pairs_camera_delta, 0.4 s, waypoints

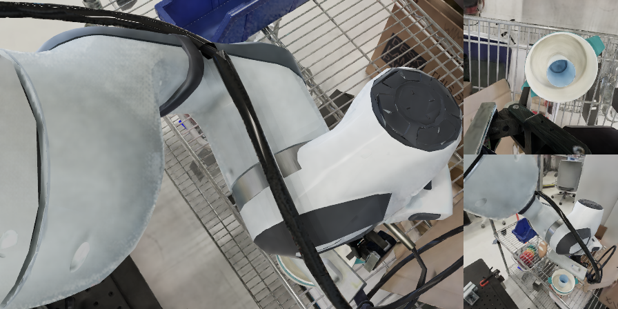R 127 97 678, -1 38 92, -67 -69 28, 88. Camera 825, 0 -37 -93

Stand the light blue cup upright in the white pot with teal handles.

position x=+1 y=+1 z=+0 rotation rx=+0.8 ry=+0.8 rz=+0.5 grip=-1
